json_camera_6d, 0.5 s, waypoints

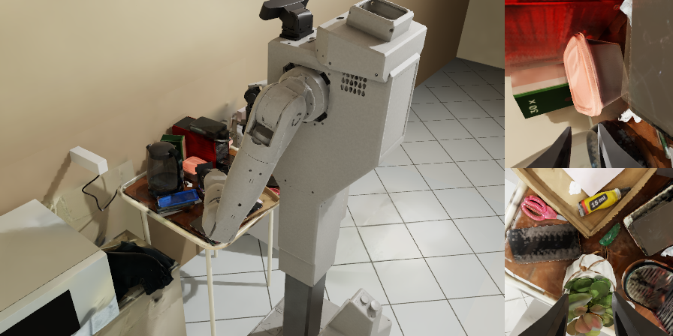R -1 -110 2176, -2 91 40, -99 -7 11, 36. L -224 16 2179, -38 -16 91, 11 97 21, 22. Base. Head -12 65. Camera 1337, 0 -83 -56
{"right": {"position": [-0.001, -0.110, 2.176], "rotation": [-0.127, 0.400, -0.908, -0.992, -0.065, 0.110], "gripper": 0.036}, "left": {"position": [-0.224, 0.016, 2.179], "rotation": [0.919, -0.179, 0.352, 0.108, 0.971, 0.211], "gripper": 0.022}, "base": [0.000, 0.000, 0.000], "head": [-0.206, 1.129]}

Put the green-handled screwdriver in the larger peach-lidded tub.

{"right": {"position": [-0.001, -0.110, 2.176], "rotation": [-0.127, 0.400, -0.908, -0.992, -0.066, 0.110], "gripper": 0.036}, "left": {"position": [-0.213, 0.017, 2.148], "rotation": [0.919, -0.181, 0.351, 0.110, 0.971, 0.211], "gripper": 0.023}, "base": [0.000, 0.000, 0.000], "head": [-0.206, 1.127]}
